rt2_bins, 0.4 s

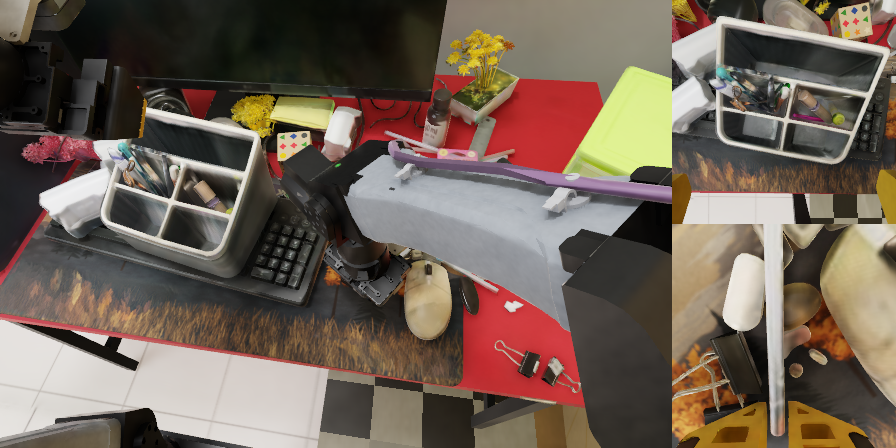R 264 22 26, 11 -9 -99, -60 -80 1, 6. L 273 300 296, 45 2 -89, 3 -100 -1, 93. Camera 42 4 542, 51 14 -85, 16 -99 -7

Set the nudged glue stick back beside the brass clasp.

0 127 129 128 128 129 129 247 128 128 128 128 128 128 0
